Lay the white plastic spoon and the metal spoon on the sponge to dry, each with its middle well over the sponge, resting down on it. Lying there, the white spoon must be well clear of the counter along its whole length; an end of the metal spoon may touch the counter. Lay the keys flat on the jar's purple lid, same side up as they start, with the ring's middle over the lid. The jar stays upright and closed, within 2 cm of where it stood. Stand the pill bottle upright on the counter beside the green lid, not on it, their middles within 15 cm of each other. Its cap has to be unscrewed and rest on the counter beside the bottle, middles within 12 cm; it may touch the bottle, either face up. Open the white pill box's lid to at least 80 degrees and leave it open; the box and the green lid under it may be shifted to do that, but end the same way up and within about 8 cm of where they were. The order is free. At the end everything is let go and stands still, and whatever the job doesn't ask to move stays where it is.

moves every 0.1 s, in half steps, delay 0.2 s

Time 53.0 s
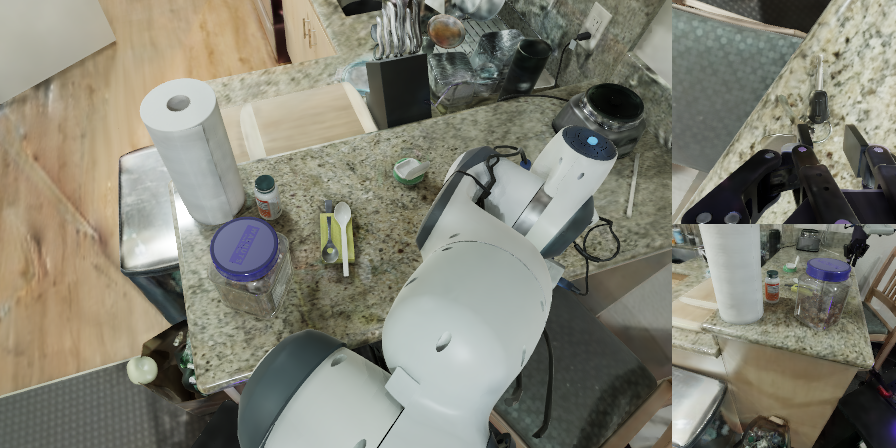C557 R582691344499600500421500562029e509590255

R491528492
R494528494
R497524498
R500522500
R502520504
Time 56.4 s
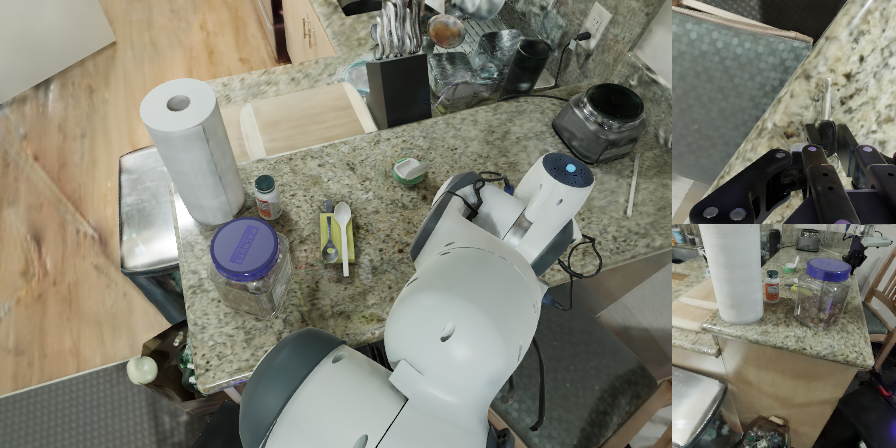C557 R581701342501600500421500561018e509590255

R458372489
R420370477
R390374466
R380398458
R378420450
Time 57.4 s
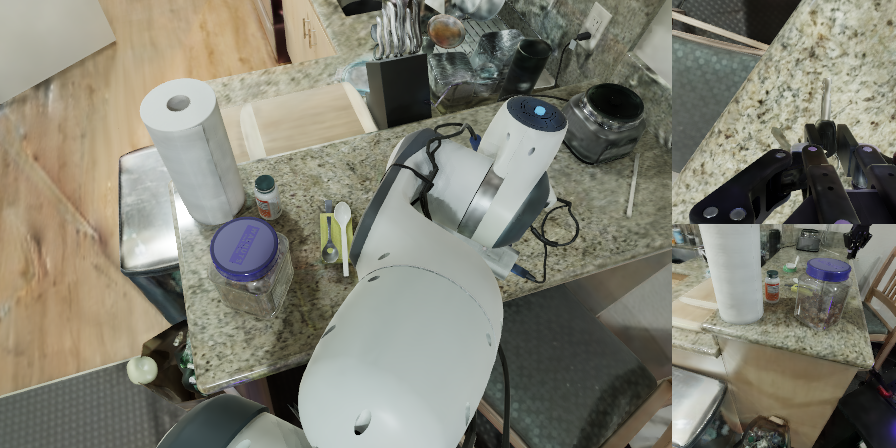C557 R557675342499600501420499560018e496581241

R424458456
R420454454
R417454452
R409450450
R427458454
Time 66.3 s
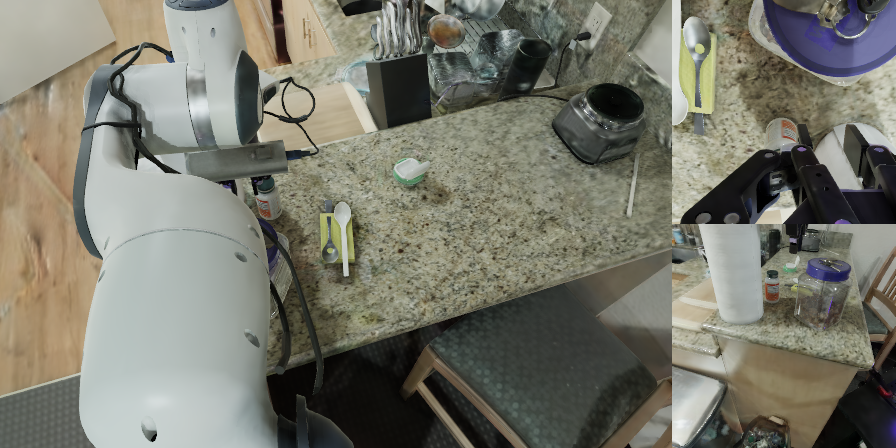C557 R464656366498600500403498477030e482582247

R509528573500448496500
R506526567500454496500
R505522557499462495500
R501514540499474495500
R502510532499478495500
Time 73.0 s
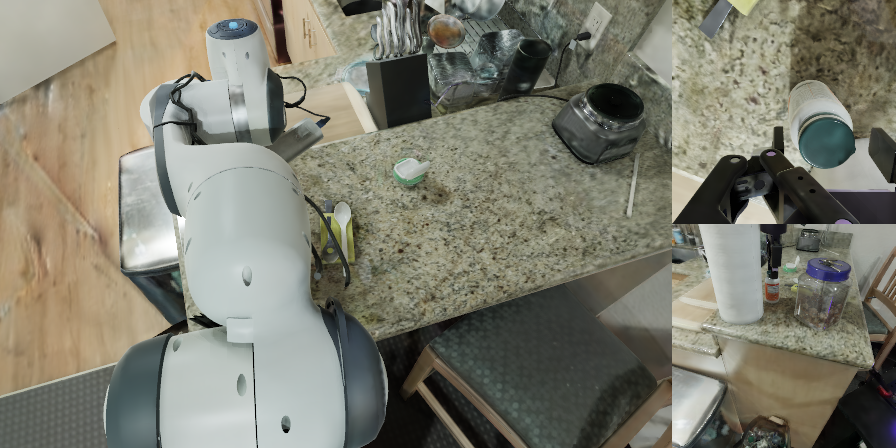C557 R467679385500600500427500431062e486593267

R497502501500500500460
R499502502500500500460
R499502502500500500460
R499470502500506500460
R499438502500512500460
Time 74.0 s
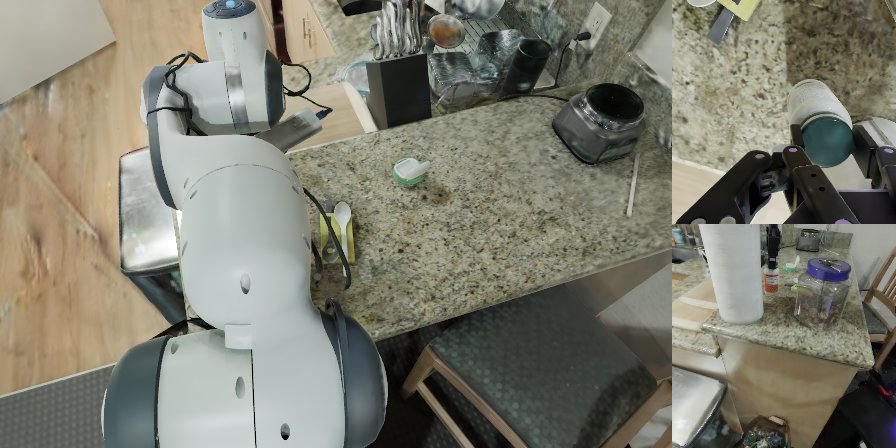C557 R469668386500600501417501444040e486592266

R582454489496536500490
R584464488495536501490
R583468487496534502490
R587468487496534502490
R590468487497536501490
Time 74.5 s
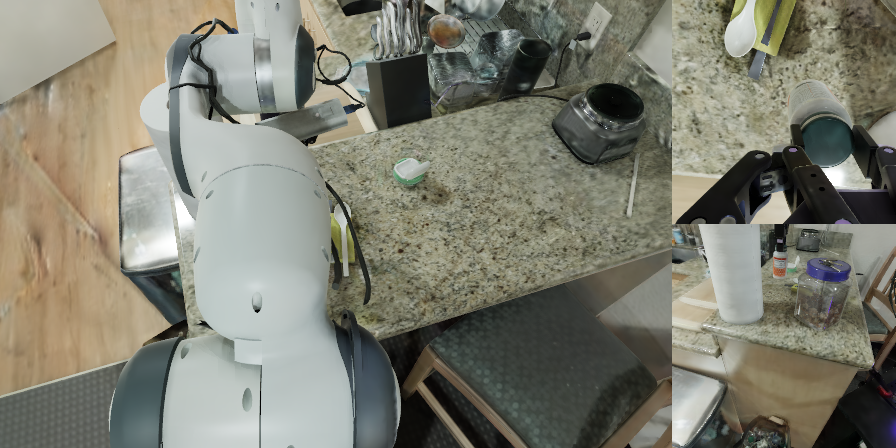C557 R486661386500600501405501468040e489591265

R584468485497534501490
R585472484496534502490
R586476485496536502490
R584478485496534502490
R585486486496536502490
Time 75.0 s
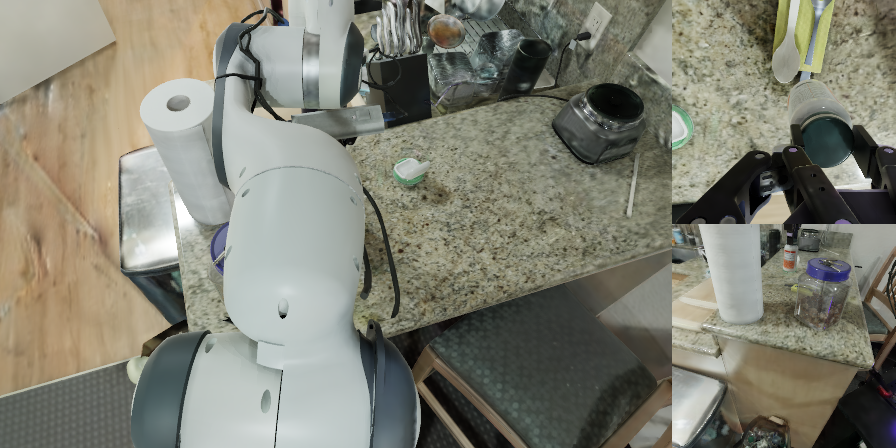C557 R502659386501600502401501487040e492591264

R584494488496536502490
R581500490496534502490
R581506493496534502490
R584510497496536502490
R581512502498534503490
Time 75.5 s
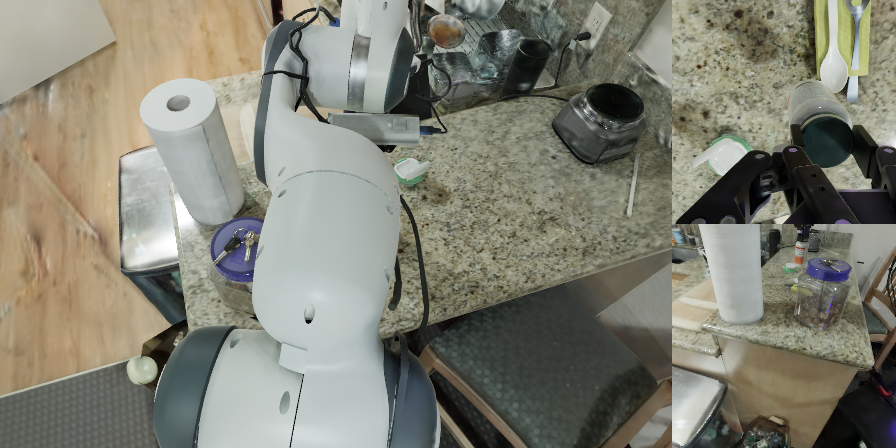C557 R519660383501600501400501510040e496592264

R581520505499536502490
R579528508499538502490
R567526510501534503490
R549534511501532503490
R534536514502532501490
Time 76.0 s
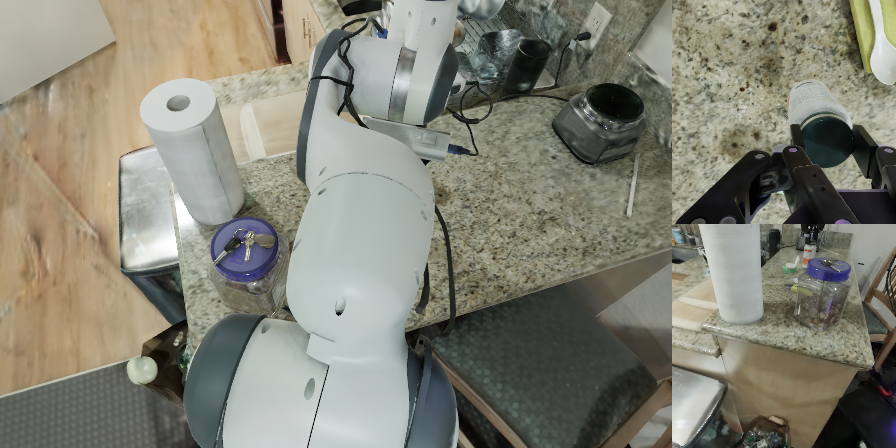C557 R535665382501600499405501533040e500594266

R522534511502528501490
R511530509502518501490
R504526505500510500490
R502522501
R500518500
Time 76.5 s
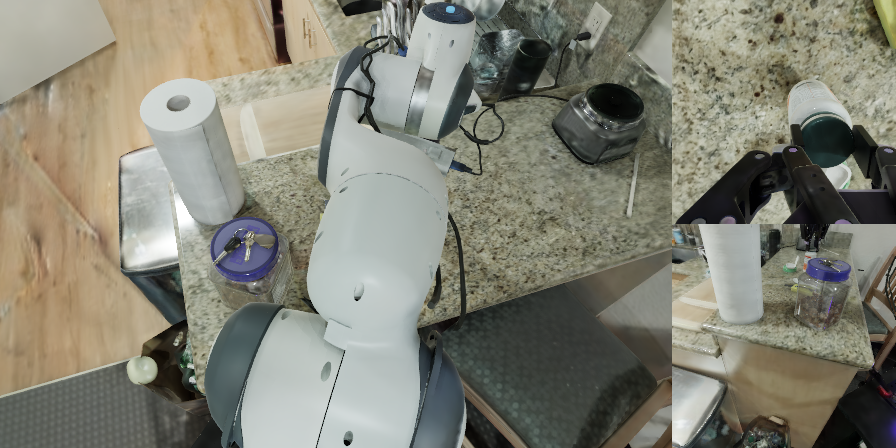C557 R539673383500600500411500546040e502596269

R498516499
R499514497
R499514497
R501512498
R501506498
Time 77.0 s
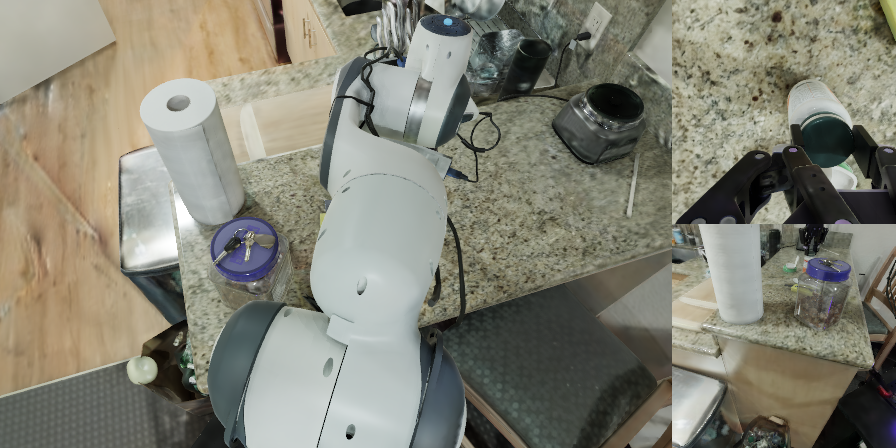C557 R539677383500600500412500547040e502597269

hold
hold
R500496500
R500496500
R498496499
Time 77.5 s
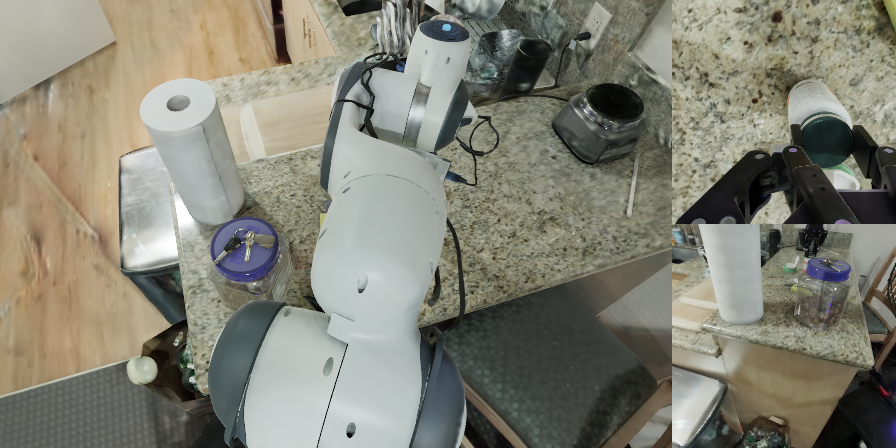C557 R540678383500600499412500547040e502597270

R498496499
R498494499
R498494499
R498494499
R501496498
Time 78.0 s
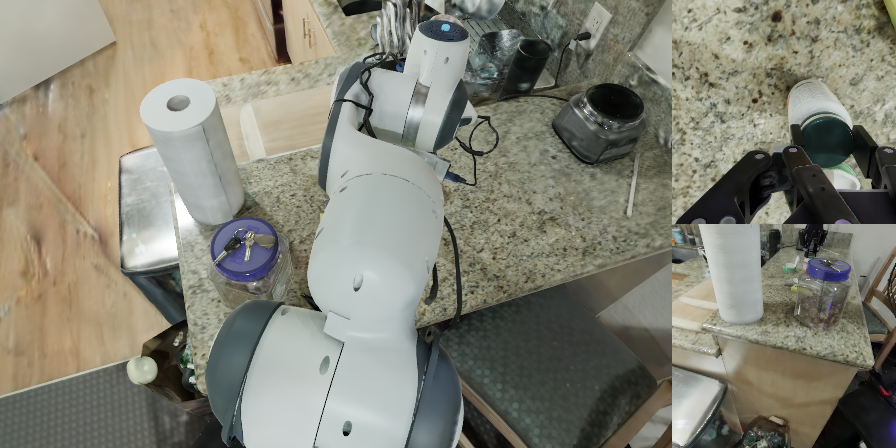C557 R539678383500600500412500548040e502597270

R501496498
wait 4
R498510499
R498520499
R498524499
R500528500
R501524503502460501490
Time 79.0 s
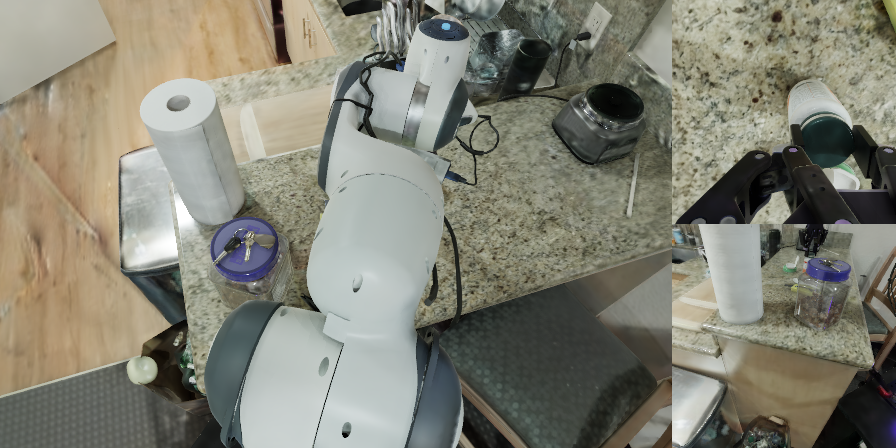C557 R539678383500600499412500548040e502597269

R501522503502422501490
R502522501500390500490
R500522500500376500490
R501522498500370500490
R501522498498368499490
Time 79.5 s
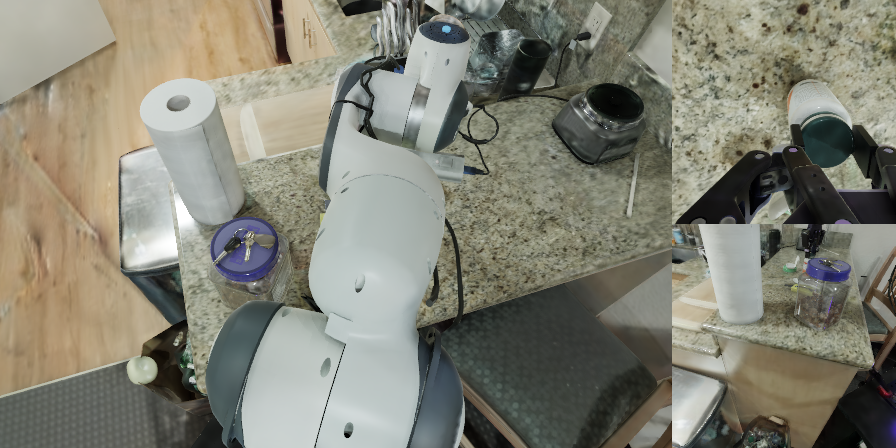C557 R539679383500600500400500504040e502597269

R501522498499366497490
R501522498499366497490
R503522499498364499490
R503522499498364499490
R504522500498364499490
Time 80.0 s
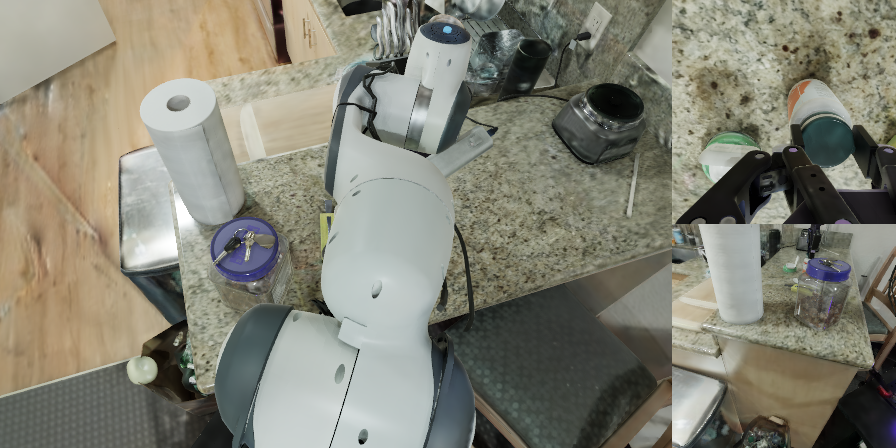C557 R539678383500600501431500428040e504597268

R504522500498366499490
R504520500497404498490
R504518500497444498490
R504510500497472498490
R504502500498486499490
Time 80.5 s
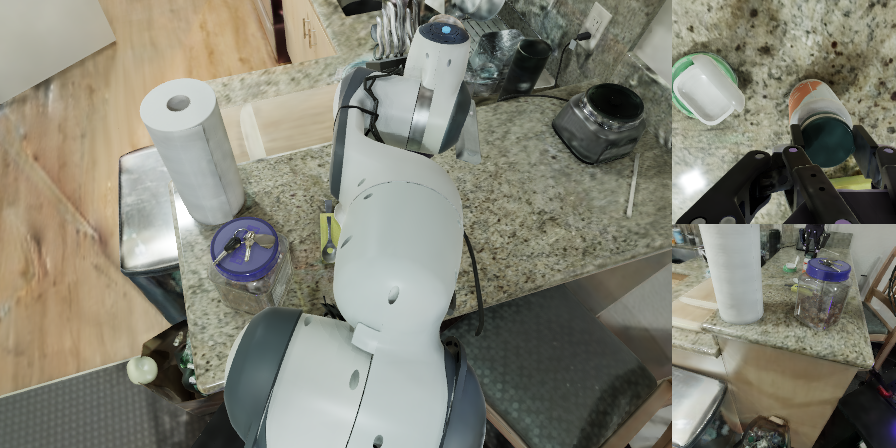C557 R539678383500600501493501400040e506597268

R507490500497492501490
R507478500497494501490
R507456500
R506440501
R506450501
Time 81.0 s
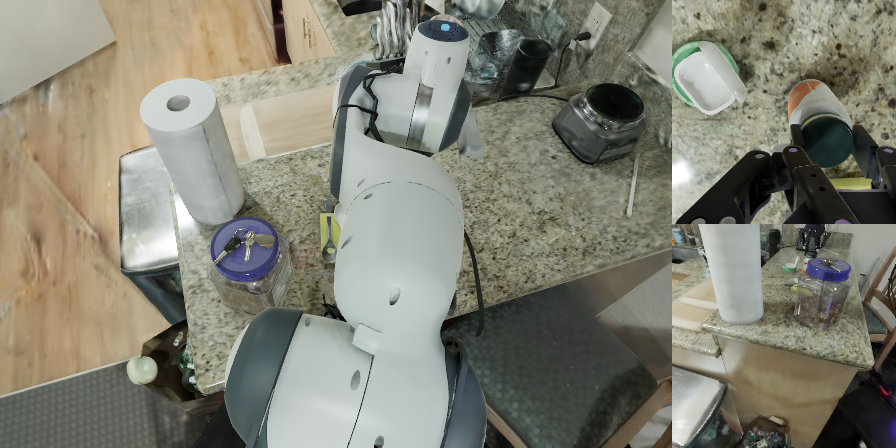C557 R538676383500600501498501400040e506597267

R507468500
R505486499
R505498499
R504502500
R504502500
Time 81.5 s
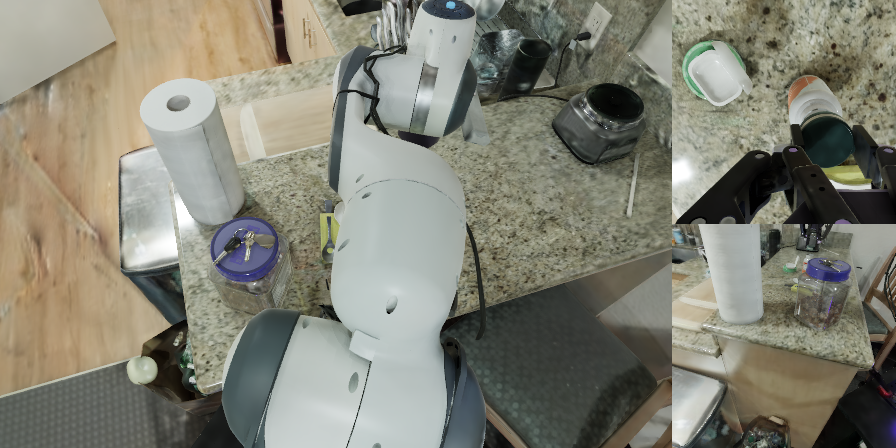C557 R539670383500600501498501400040e506596267

R506502501
R507502504
R506502506
R503504507
R501504505
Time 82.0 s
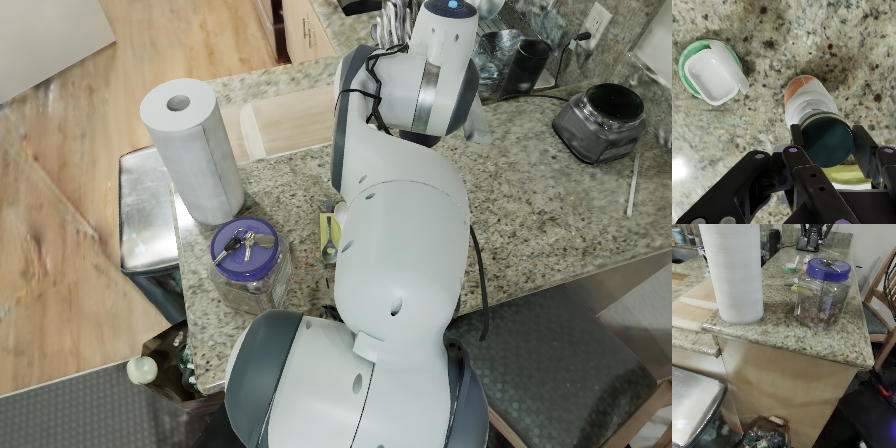C557 R539670382500600500499500400040e507597267

hold
hold
hold
hold
hold
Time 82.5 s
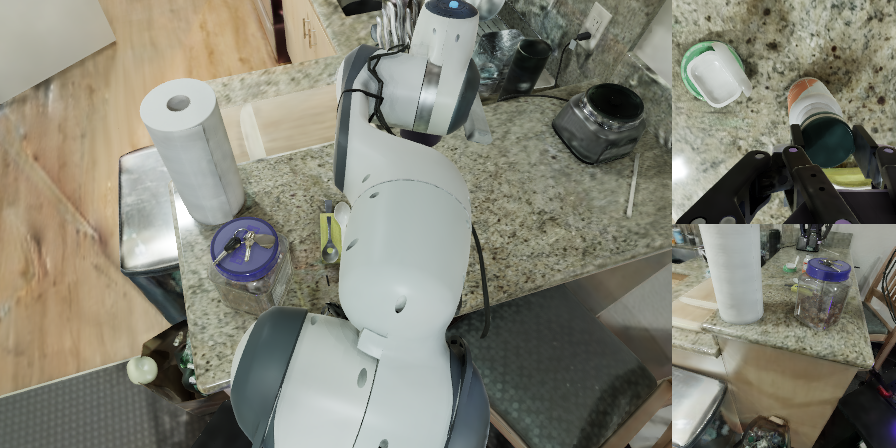C557 R539671383499600500499500400040e508598268

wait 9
R529498494
R559496491
R586494489
R577496493
R575518499
R571540503
R570554505
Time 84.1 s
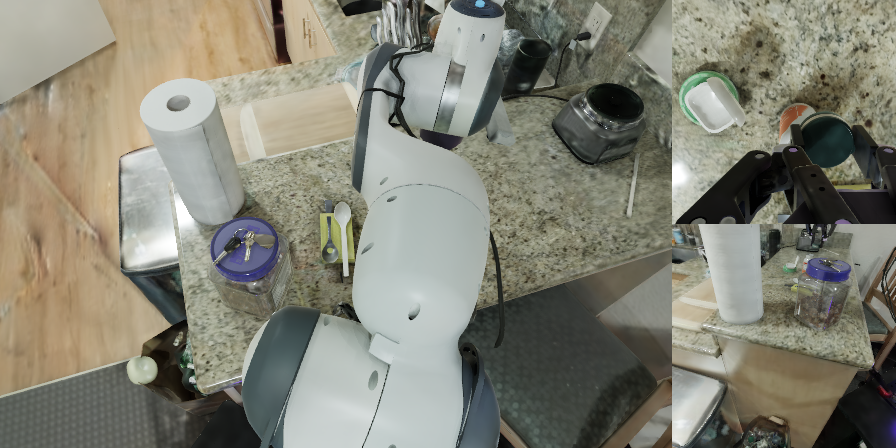C557 R550669380500600500499500400040e510599268

R556574508
R540588515
R525594517
R513594513
R509584508
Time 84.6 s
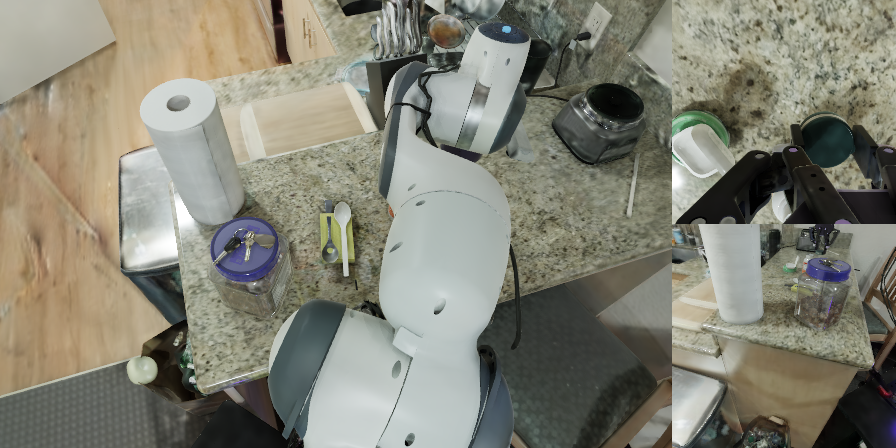C557 R559683380499600498499498400040e514603270

R510570503
R510552503
R511542502
R511536502
R511532502
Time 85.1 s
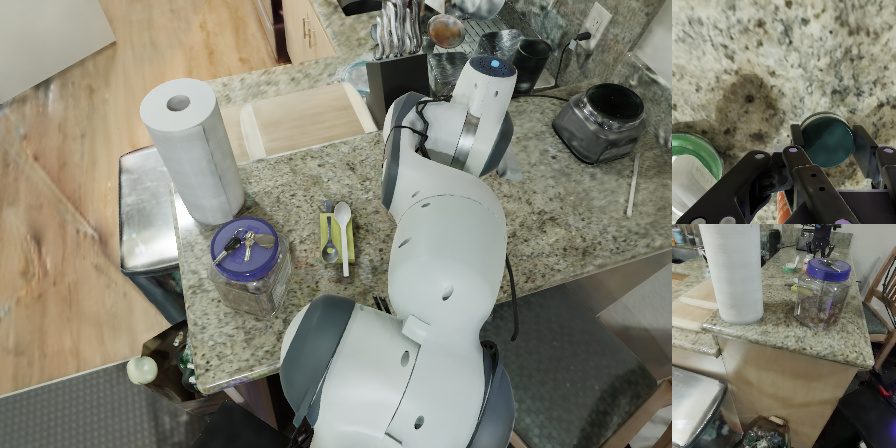C557 R558693381498600498500498400040e516605272

R511532502
R510530503
R510530503
R510530503
R510526503
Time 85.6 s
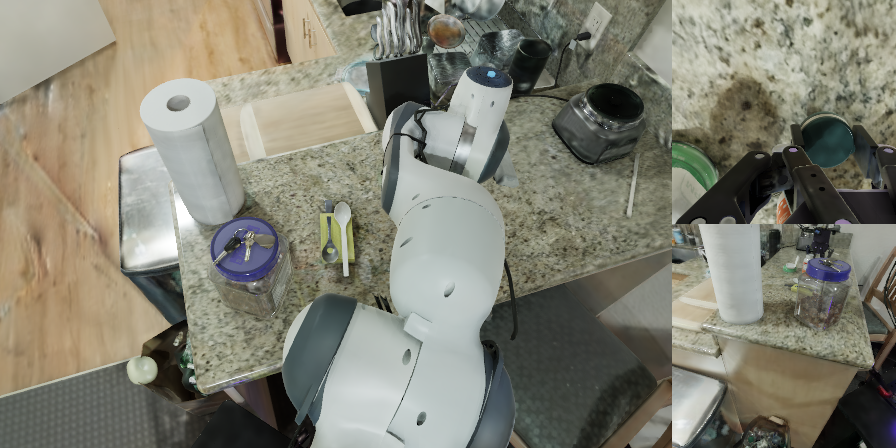C557 R558697381498600498500498400040e516606272

R510520503
R510514503
R510512503
R510510503
R507510500
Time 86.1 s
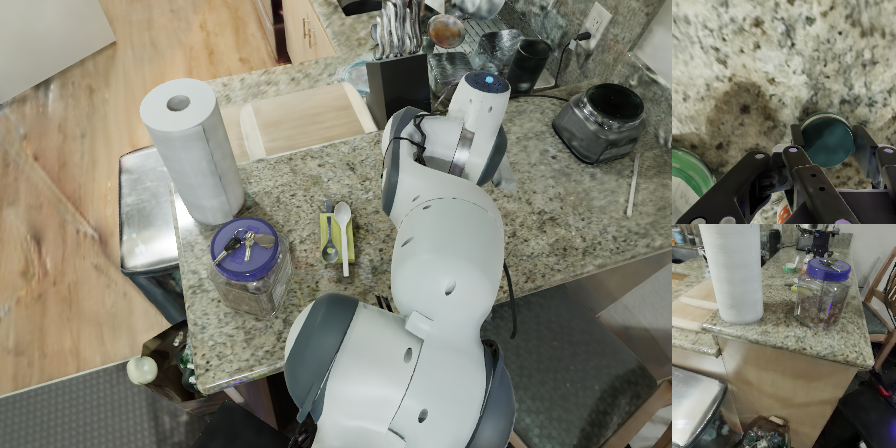C557 R559699381499600499500499400040e517606273

R504506498
hold
hold
R498496499
R498494499
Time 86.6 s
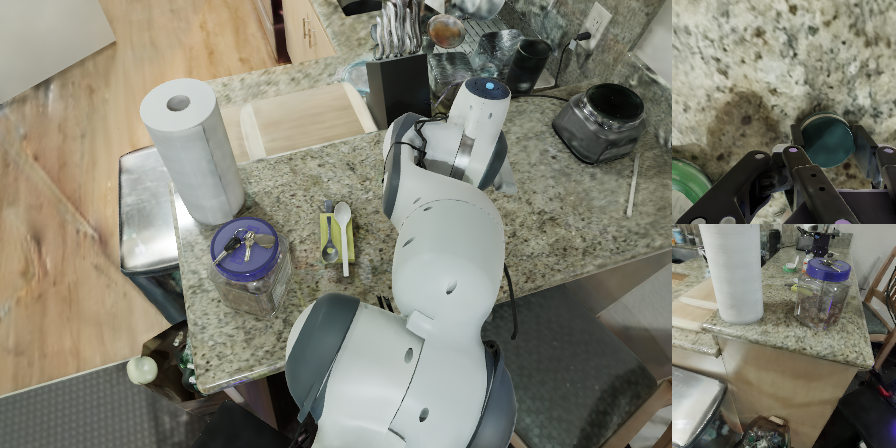C557 R560701381500600500499500400040e517606273

R498494499
R498494499
R498496499
hold
hold
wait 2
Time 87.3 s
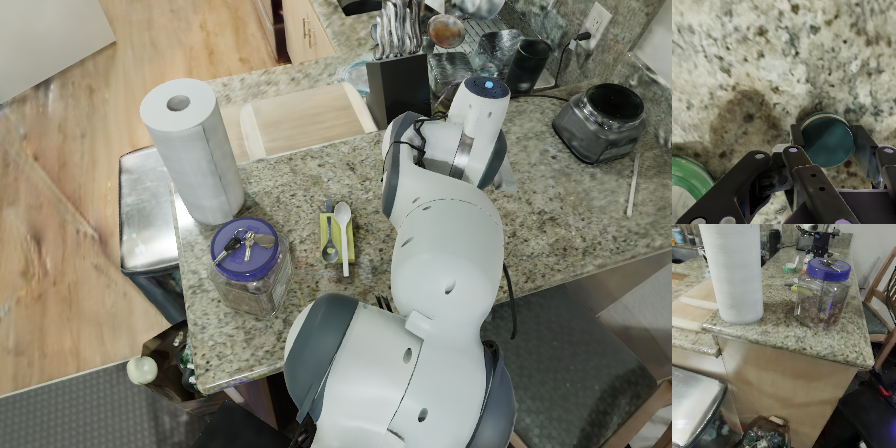C557 R560701381500600500499500400040e517606273

hold
R499500497500500500525
R499500497500500500525
R498498499500500500525
R498498499500500500518
R500474500500500500509
R500450500
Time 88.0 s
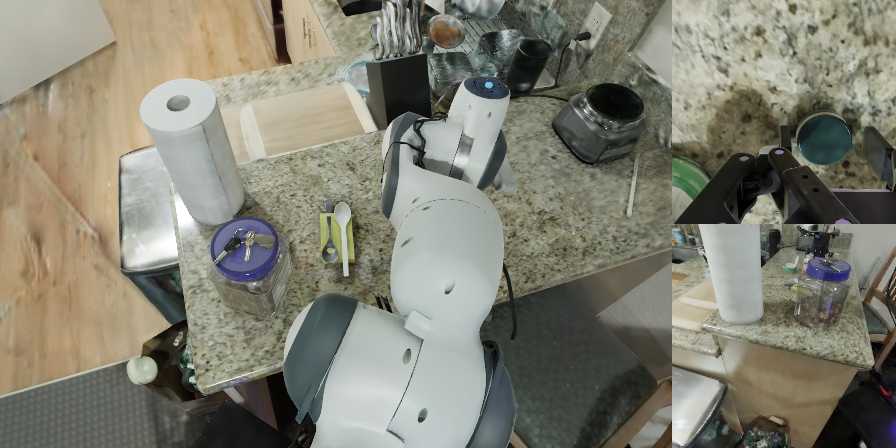C557 R560700381500600500500500400064e516605272

R498420499
R498400499
R497378501
R497368505
R495364509
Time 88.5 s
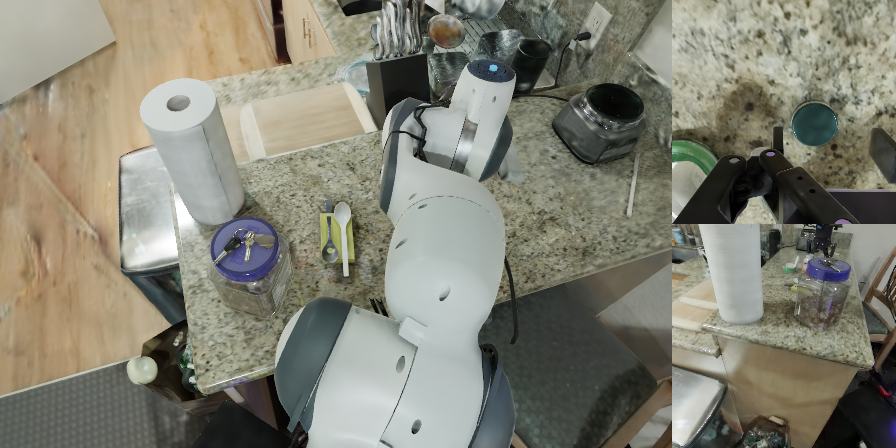C557 R560688380502600500499500400065e514603270

R495364511
R495408511499498506500
R497452512500498507500
R499490513500498507500
R500508512500498507500
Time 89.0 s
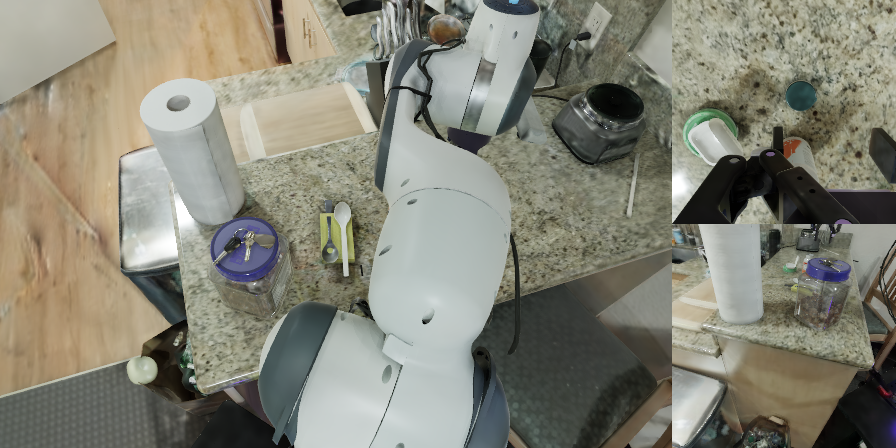C557 R560664379503600500499500400065e512600269

R500510512499500506500
R500510512499500506500
R502506513
R503500514
R503494511
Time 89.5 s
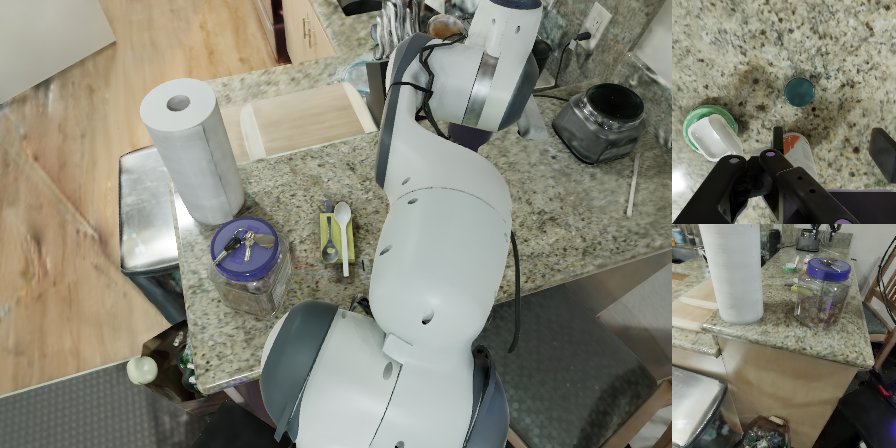C557 R559666380501600499499499400065e513601270

R500492507
R498492503
R497496501
hold
hold
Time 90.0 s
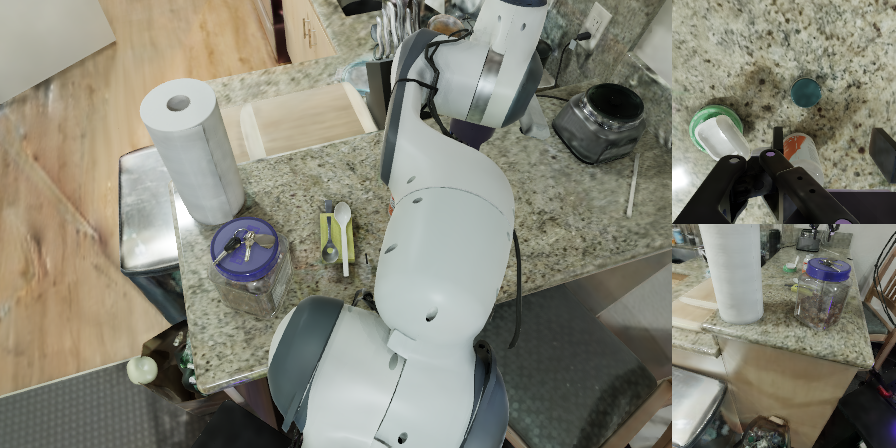C557 R560665381500600500499500400065e514603271

hold
hold
hold
hold
hold
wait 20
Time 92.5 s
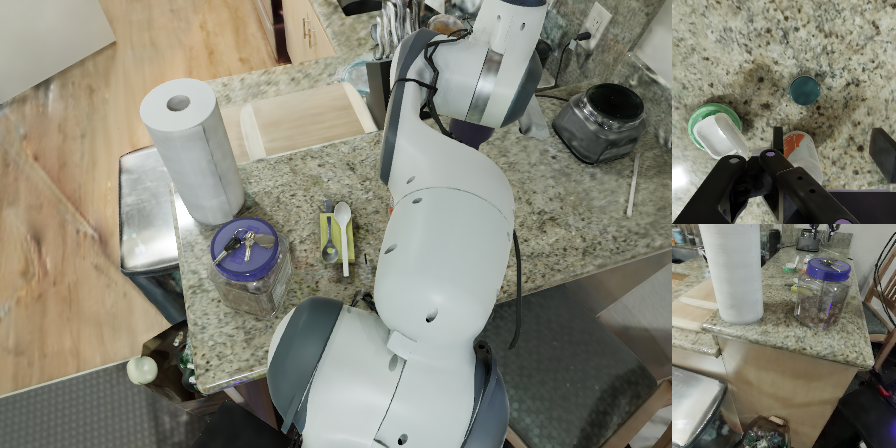C557 R560665381500600499499499400065e513603271

done
